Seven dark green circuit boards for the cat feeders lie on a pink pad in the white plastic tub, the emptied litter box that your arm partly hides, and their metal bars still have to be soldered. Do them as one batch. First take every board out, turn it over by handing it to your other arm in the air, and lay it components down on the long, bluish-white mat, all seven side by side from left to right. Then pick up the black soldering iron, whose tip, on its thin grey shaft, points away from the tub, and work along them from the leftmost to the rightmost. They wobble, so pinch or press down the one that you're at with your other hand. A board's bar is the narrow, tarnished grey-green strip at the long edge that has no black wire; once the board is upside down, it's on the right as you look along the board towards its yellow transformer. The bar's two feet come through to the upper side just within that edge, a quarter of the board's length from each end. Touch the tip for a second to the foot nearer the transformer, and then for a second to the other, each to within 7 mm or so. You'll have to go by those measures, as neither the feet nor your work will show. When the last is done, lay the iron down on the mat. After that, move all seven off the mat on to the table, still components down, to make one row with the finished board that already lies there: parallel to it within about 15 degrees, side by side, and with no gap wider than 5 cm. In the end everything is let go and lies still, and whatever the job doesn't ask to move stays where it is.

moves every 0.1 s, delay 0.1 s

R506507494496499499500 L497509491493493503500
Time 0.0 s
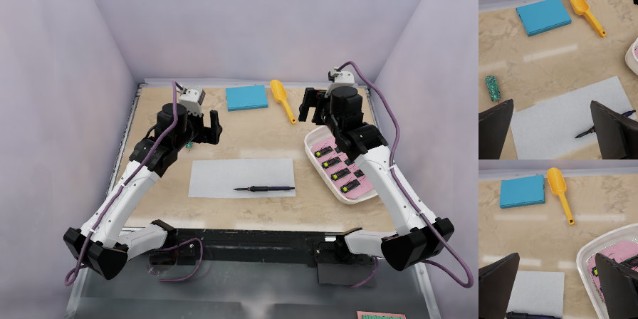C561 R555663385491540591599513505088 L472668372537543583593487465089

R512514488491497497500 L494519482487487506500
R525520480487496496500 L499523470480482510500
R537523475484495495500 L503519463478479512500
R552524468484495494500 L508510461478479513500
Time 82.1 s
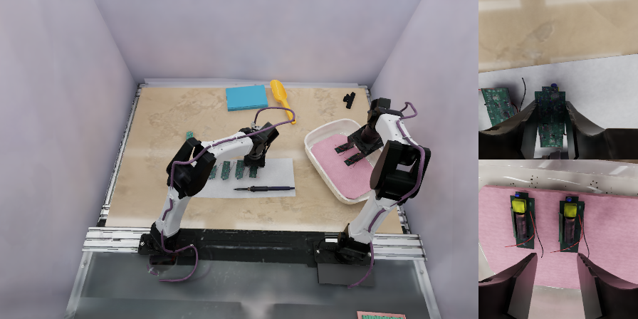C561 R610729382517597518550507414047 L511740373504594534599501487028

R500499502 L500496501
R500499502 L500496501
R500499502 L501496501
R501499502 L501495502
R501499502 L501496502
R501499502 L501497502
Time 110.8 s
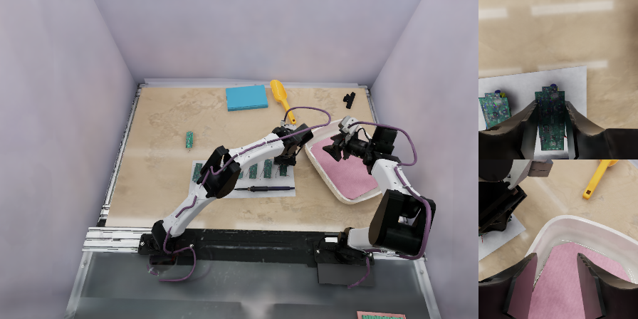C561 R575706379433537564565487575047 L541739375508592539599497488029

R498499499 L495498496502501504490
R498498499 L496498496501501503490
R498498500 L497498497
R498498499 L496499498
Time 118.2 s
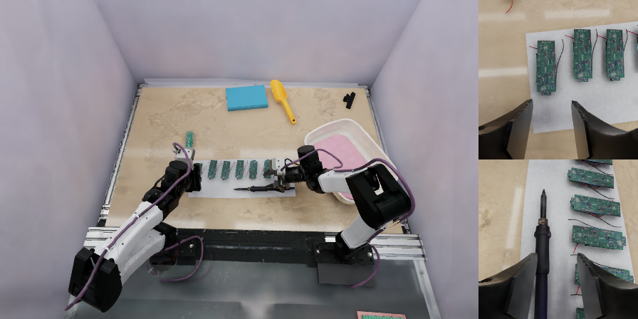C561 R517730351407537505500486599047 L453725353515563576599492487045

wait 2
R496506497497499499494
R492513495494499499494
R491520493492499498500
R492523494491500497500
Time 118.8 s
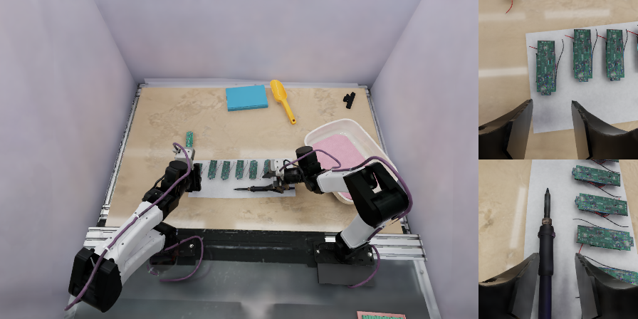C561 R516733349407538503499490599042 L453725353515563576599492487045

R495518497493501498500
R498513499495501498500
R499508501497501499500
R500506501
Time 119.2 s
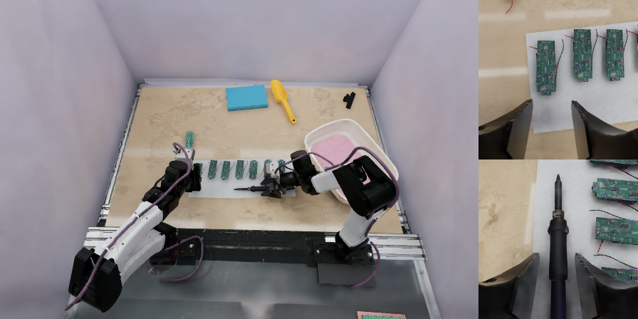C561 R515740347409541499499499600042 L453725353515563576599492487045

R499504502499501500500
R500505501
R501506500498500499500
R501506499
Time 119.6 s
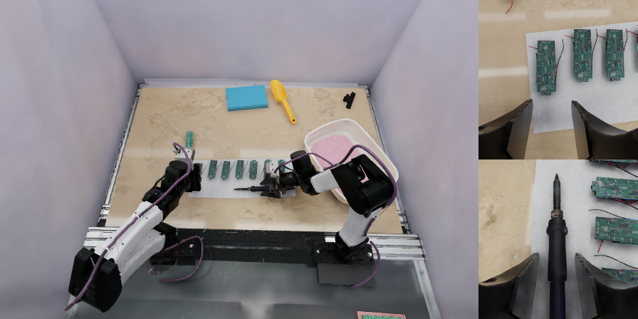C561 R514740347408540499499500600042 L453725353515563576599492487045

R502506499
R502506499
R502506499
R502506499
R502506499
R502506499
R502506499
R502506499
R502506499498500498460
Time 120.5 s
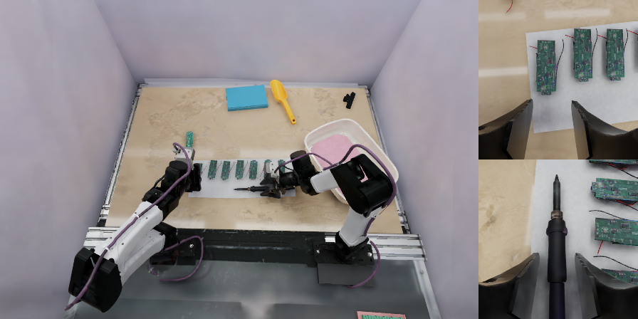C561 R514740347408540499499500600042 L453725353515563576599492487045

R502506499498500498460
R502506499498501498471
R502506498498501498478
R502506498498501498478
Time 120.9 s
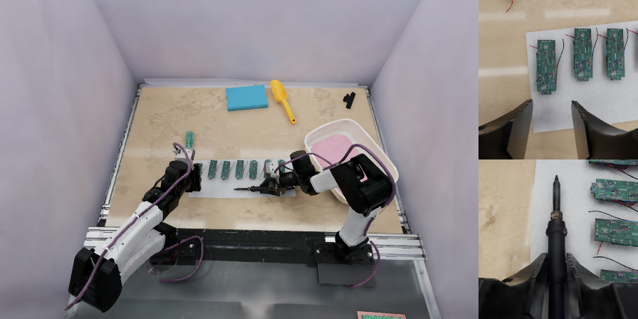C561 R514740347408539499499500600023 L453725353515563576599492487045

R502506499498500498478
R502506498498500498490
R502506498498500498490
R503506498498501497490
R503506498498501497490
R502498501501501498490
R501490504503501500490
R500480506507501501490
R499470509510501502490
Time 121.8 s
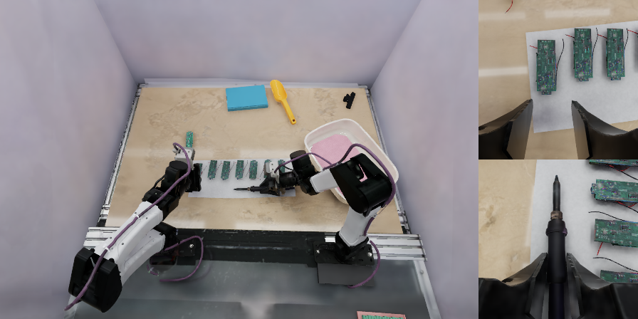C561 R514740347408540499499500600023 L453725353515563576599492487045

R503469506497503497490
R507470503484505493490
R497464511472510490490
R486459517464514487490
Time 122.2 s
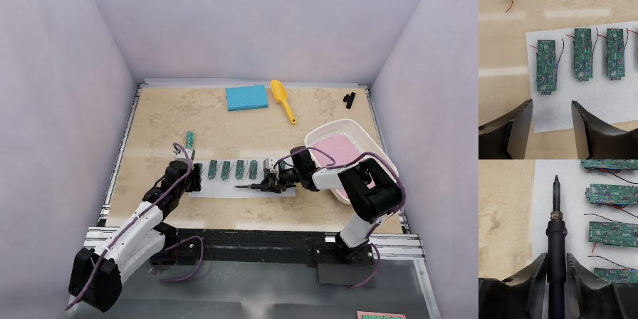C561 R514735349410543499502505600023 L453725353515563576599492487045

R470458518461516486490
R459464514458516486490
R452477503454516485490
R452484498452516483490
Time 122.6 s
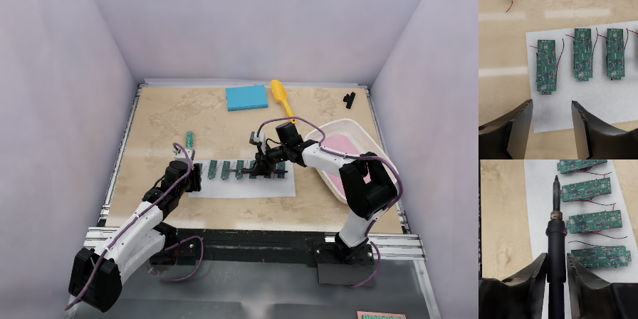C561 R501721359416553494518538591023 L453725353515563576599492487045

R450481499454517483490
R447475501457516485490
R445478502463514488490 L500503504
R445483501468512490490 L501505508
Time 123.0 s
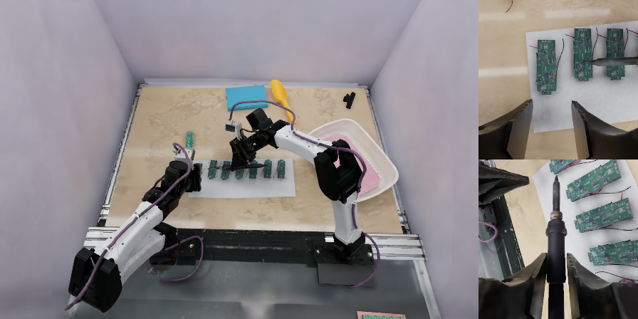C561 R482718362422560482535566567023 L453725353515563576599492487045

R458495501476509493490 L501507512
R470503502483507496490 L504507516
R487505500490504498490 L505506516503503499500
R494501502496502501490 L505504517505503498500
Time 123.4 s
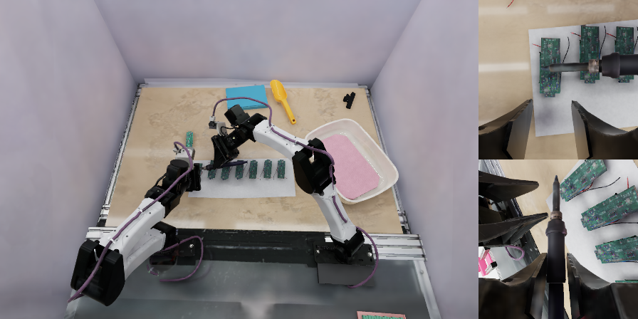C561 R471723363426562475545574550023 L452730355513566574599493489045

R496492503500501503490 L505504515506503498500
R496486503501500504490 L506505513506503498500
R496485504502500504490 L507503512506503499500
R496485504502500504490 L506503510505502499500
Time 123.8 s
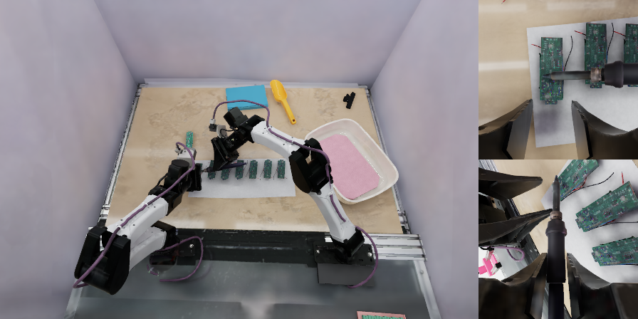C561 R471724363426562474546574548023 L452734356514567573599493488045

R496485504502500504490 L505498510505502498500
R496485504502500504490 L505495508505502498500
R496486503502500504490 L504493508505502499500
R497488502501500504490 L504494507504502499500
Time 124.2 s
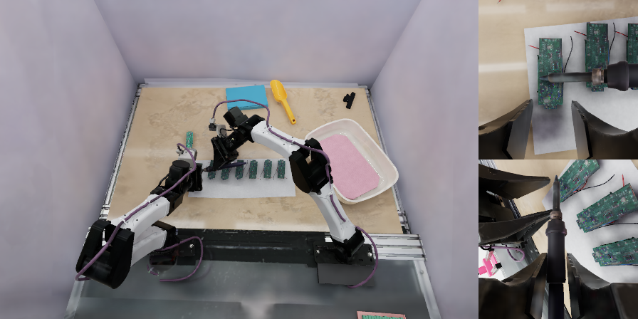C561 R471723363426562475546574548023 L453736357515566574599492487045

R498490501501500503490 L504495505504501499500
R498490501501500503490 L504495505503501499500
R498491501501500503490 L503496504
R498491500501499503490 L502497503
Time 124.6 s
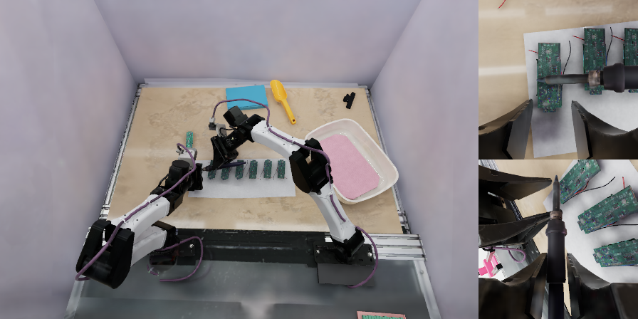C561 R470723363425562475546575548023 L453735358515564575599492487045

R499492500 L501498502
R499493499 L501498501
R500494500
R500494500
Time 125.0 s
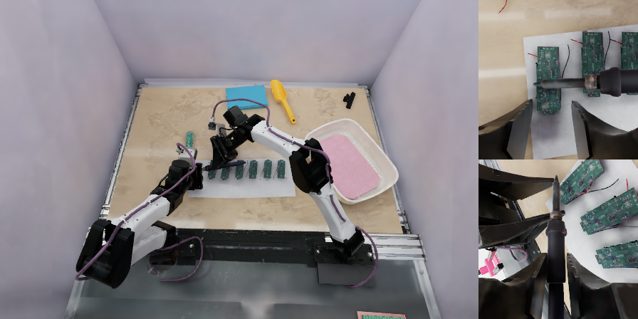C561 R470723363425561474544576548023 L453735359516563576599492486045

R500494501
R500495500
R500496500
hold
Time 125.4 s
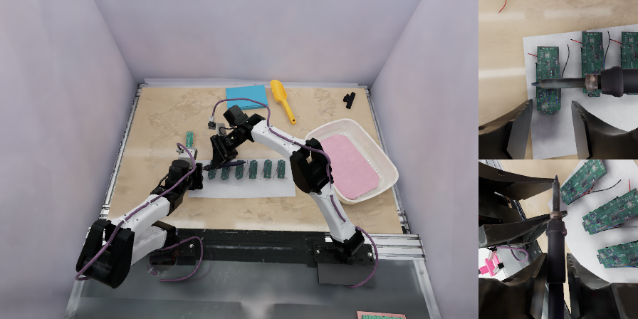C561 R470721363424560475544576549023 L453735359516563576599492486045

hold
hold
R500502500
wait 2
R500502500
R501502500
R501502500
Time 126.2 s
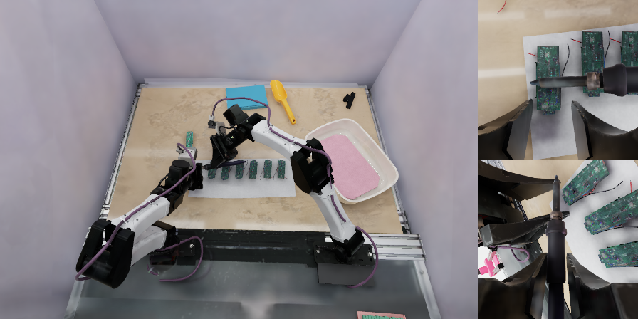C561 R470720363424560475544576549023 L453735359516564576599492486045

R501502500
R500502500
R500502500 L501498501
R500502500 L500504500499500501500
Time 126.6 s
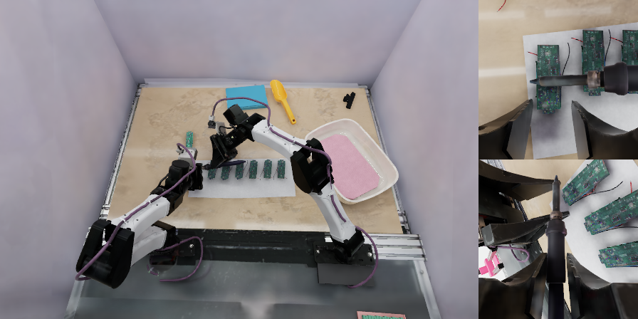C561 R470720363424560475543576549023 L453735359516564575599492486045

R501504499 L499510498496501502500
R502507495 L498514496494501503500
R503510492499500498490 L498517496493501503500
R504512489498501498490 L499512497495501502500
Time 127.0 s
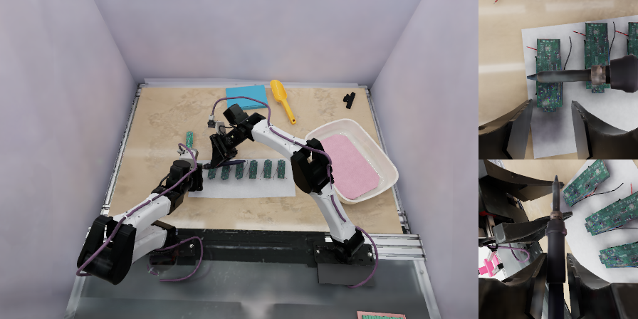C561 R470721363424560475544576549023 L453738357515568572599494486045

R504511489 L500509498496500502500
R500503493 L500504500
R497497497 L500502500
R495494499 L499502500
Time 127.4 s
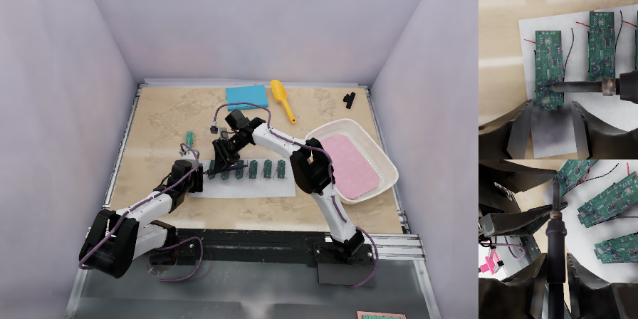C561 R472725361425561474545576547023 L453740357514570570599494486045

R497496499 L499502500
R498497498 L499502500
R498498497 L499502500
R498498498 L499502500
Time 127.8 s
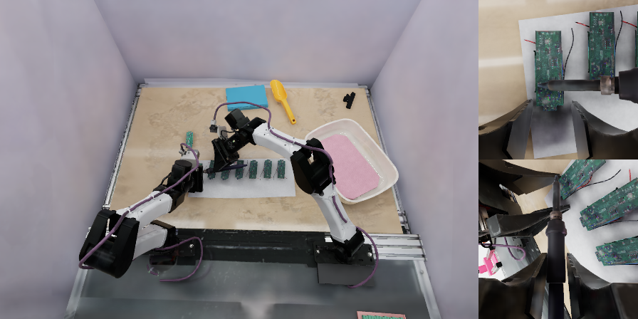C561 R471724361425560474544576548023 L453740357514570570599494486045

R498499499 L499502499
L499502499
R501502501 L499502499
R501502501 L499502499
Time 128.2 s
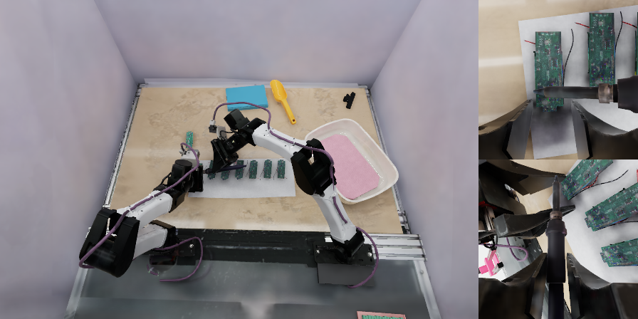C561 R470723360424560475544576548023 L453740357514570570599494486045

R501502501 L499502499
R501501502 L499502499
L499502499
L499502499
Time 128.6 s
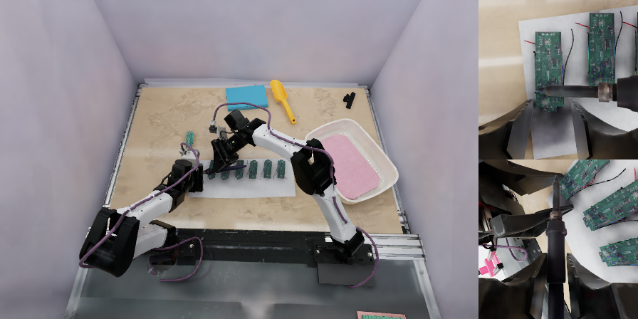C561 R471723360424560475545576548023 L453740357514570570599494486045

R501502499500500499490 L499502498500500500469
R501504498499499498490 L499502498500500500469
R501507497 L500502498500500500477
R501509496498499498490 L500502498500500499487
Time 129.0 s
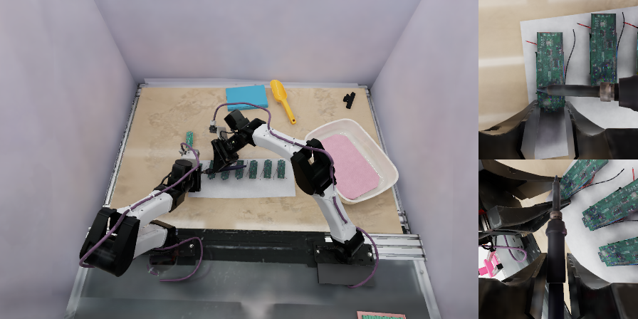C561 R471724360425561475545575548023 L452740357513570570599495486028

R501511496498499498490 L500502498500500499487
R501513496497499497490 L500502498500501500487
R501514495497499497490 L500502498
R501515495497499497490 L500502498
R501515495497499497490 L500501498
R501515496497499497490 L500501499
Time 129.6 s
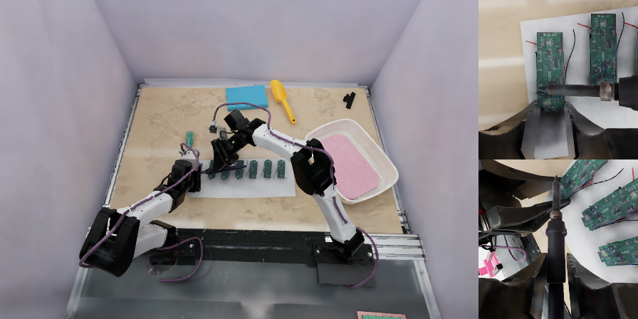C561 R471724360425561475545575548023 L452740357514570570599495486028

R501515496497499497490 L499502498
R501515496497499497490 L500501499
R501515496497499497490
R501515496497499497490
R501514496497499497490
R502514497497500497490
R502512498497500498490
R501507499
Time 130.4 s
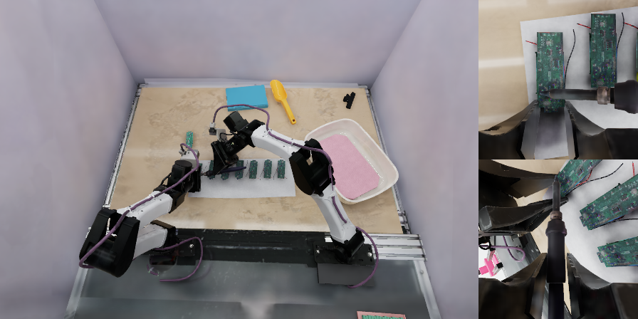C561 R471727359426562473547575546023 L452740357514570571599495486028

hold
hold
hold
hold
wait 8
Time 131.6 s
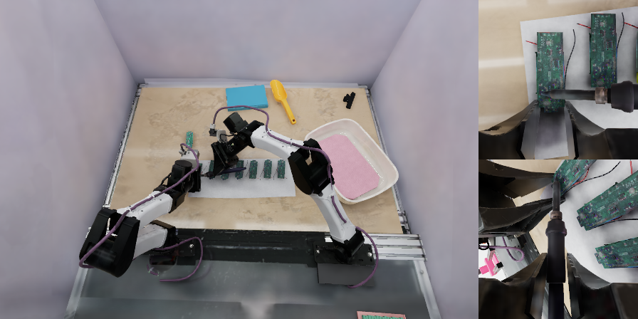C561 R471727359426562473547576546023 L452740357514570571599495486028

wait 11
R500489501502500501490
R499478502504500503490
R499470502505500504490
R499462502507500505490
R500463509506500505490
R502465516506500505490
R502471524505500504490
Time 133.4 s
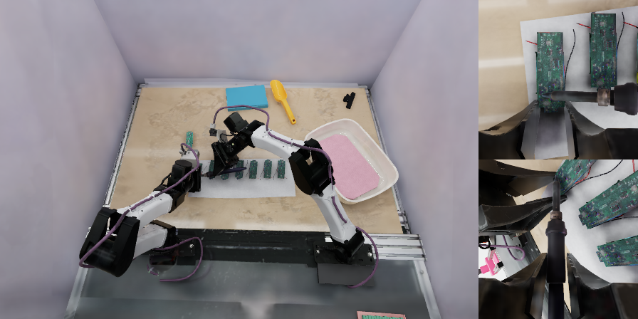C561 R471726359426562473547576546023 L452740357514570570599495486028

R501476529505500504490
R503492529503500502490
R505508522
R504513511
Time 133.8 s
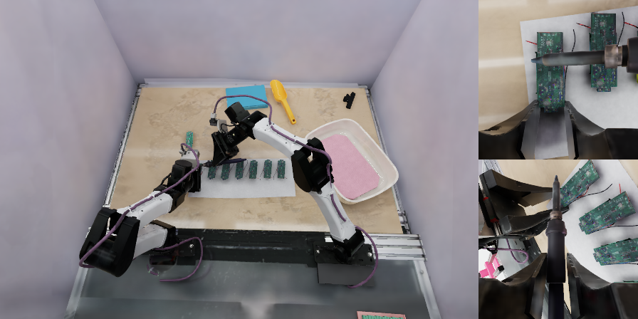C561 R472722367425562477547575547023 L452740357514570570599495486028

R501508505500498500490
R498496503502498502490
R497490504503498503490
R497490504504498504490
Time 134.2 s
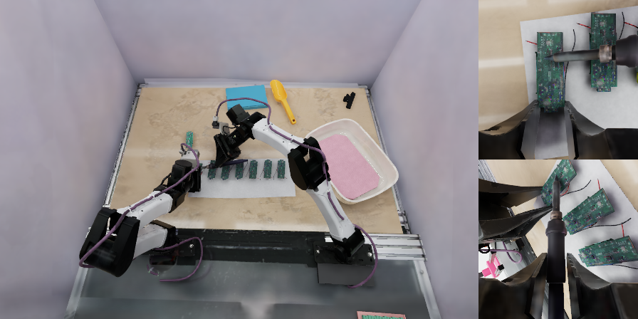C561 R473727367426563475549575544023 L452740357514570570599495486028

R497490504504498504490
R497490504504498504490
R497490504504498504490
R497490504503498503490
R497490504503499503490
R497491503502499503490
R499497500
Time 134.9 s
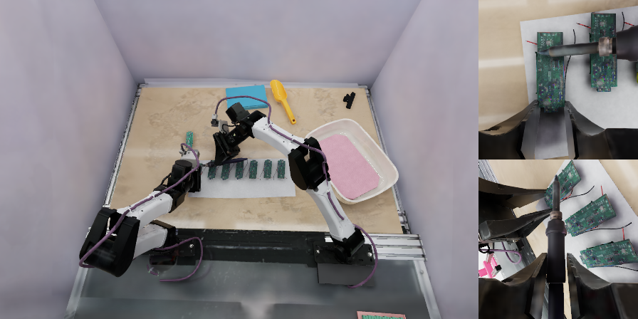C561 R472725368425562476547575547023 L452740357514570570599495486028

hold
hold
hold
hold
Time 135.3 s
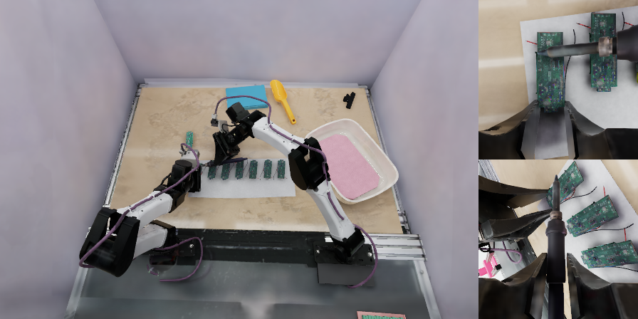C561 R472724368425561475546575548023 L452740357514570570599495486028

hold
R501503501
R502507502499500499490
R503509502
R503511502498500499490
R503512501
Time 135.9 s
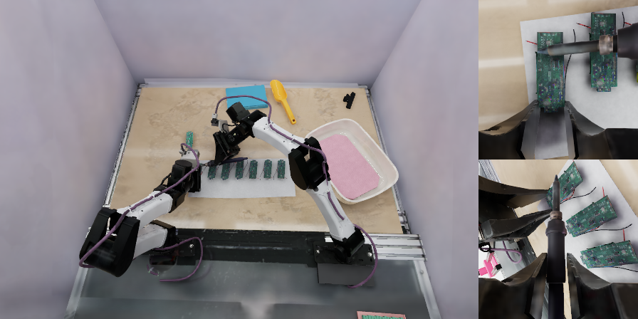C561 R472725369425561475546575547023 L452740357514570570599495486028

R502511500
R501509499
R500507498
R500506498
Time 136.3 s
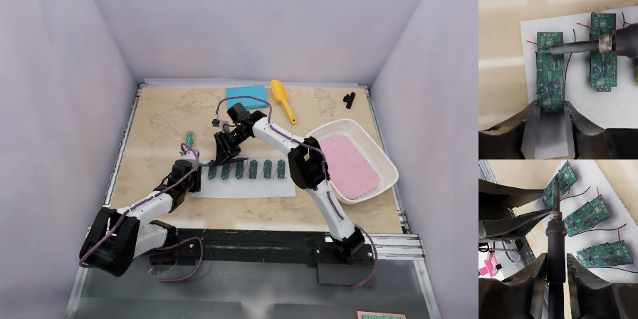C561 R473726369425561475546576547023 L452740357514570570599495486028

R500506499
R500506499
R500506499
R500506499
R500505499
R500503499
hold
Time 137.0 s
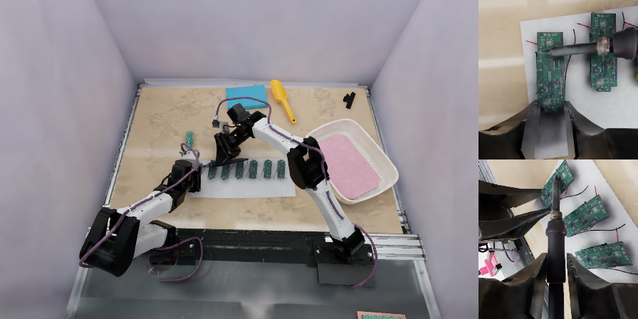C561 R473727369425561474546576546023 L452740357514570570599495486028

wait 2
R500502499
R500503499
R500503499
R501503499
R501502499
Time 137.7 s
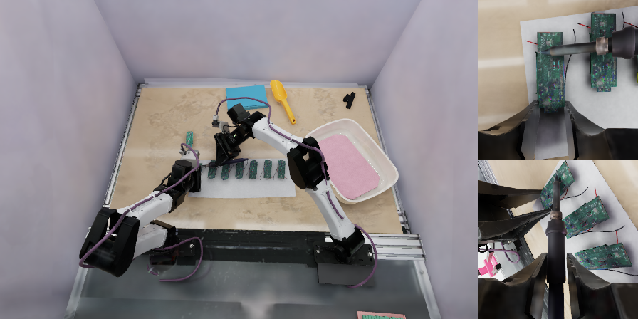C561 R472728369425561474545576546023 L452740357514570570599495486028

R501502499
R501502499
R502502500
R502502500
R502502500
R501501499
R501502499
R501502499
R502501500
R502501500
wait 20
R499489501501500501490
R498477501503500503490
R498468502505500504490
R498460502507500505490
R502460501507500505490
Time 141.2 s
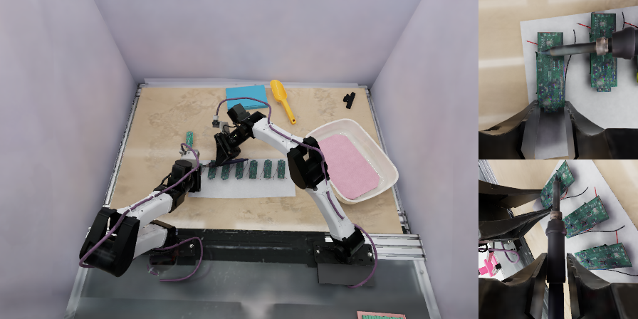C561 R473727369426562474547576546023 L452740357514570570599495486028

R504462501507500506490
R505463501506500508490 L500501499500500500519
R504464501506499509490 L500501500500500500519
R504465504507499509490 L499501500499499500517
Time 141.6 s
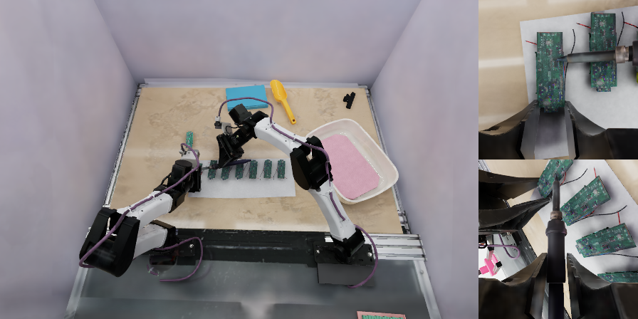C561 R477726366428564474550574545023 L454740357516570570598494483044

R503465506508499510490 L495501501
R503465506508499510490 L495494504503497500500
R503465505508499510490 L497487507506497499500
R503465506508499511490 L499478510510498497500
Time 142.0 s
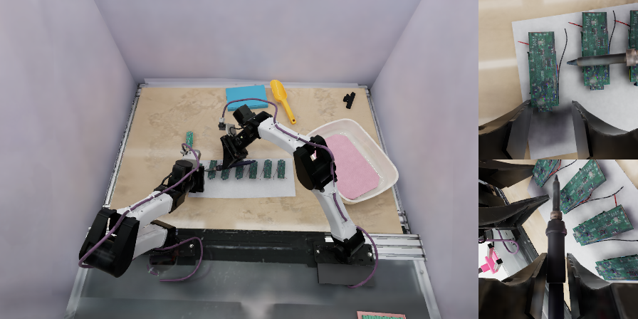C561 R480726365429565474551574544023 L454740357516570570598494483045

R503466506508499511490 L500469512513498496500
R503467507508499511490 L505463512513498495500
R502467508509499512490 L510459511513498495500
R500468507509499512490 L520465513510498496500
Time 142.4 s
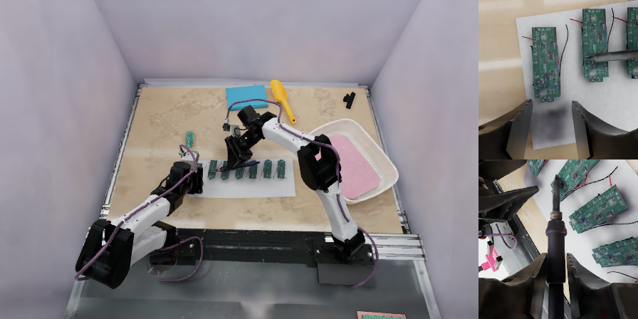C561 R485726364430566473553574543023 L453737354516569571598494484046

R500469506509499512490 L531469517509498496500
R497473506508499512490 L538469524509498495500
R495476507508499512490 L540470529510496494500
R493478507508499512490 L535476532511495493500
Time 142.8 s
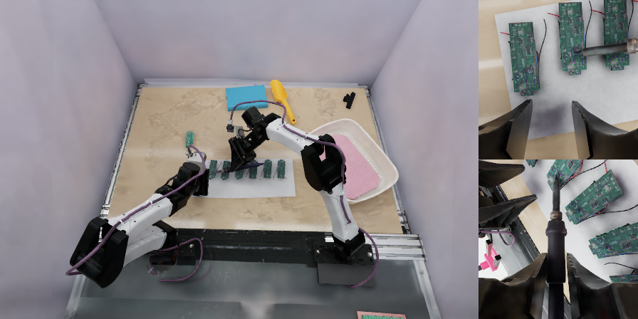C561 R488726362429566474552573543023 L461737352516573567598496480046

R492481507507499511490 L533480536512495492500
R491480507507499510490 L526480538514495490500
R491479507506499510490 L523477539515495489500
R491479508506499509490 L519475534515496489500
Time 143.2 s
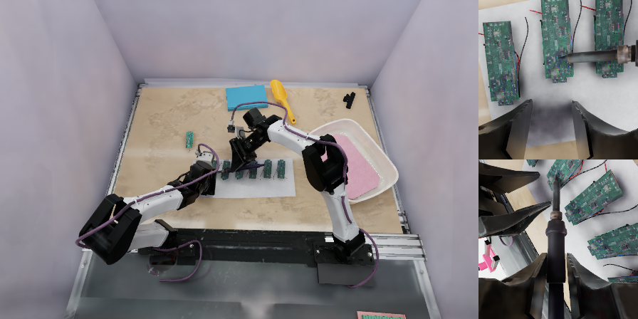C561 R488727362428565475551574544023 L465740354514574566598497482046

R491478507506499509490 L517475529513497490500
R491478508506499509490 L515475525512498491500
R491478508506499509490 L514476524511498491500
R492479507506499509490 L514476524511498491500
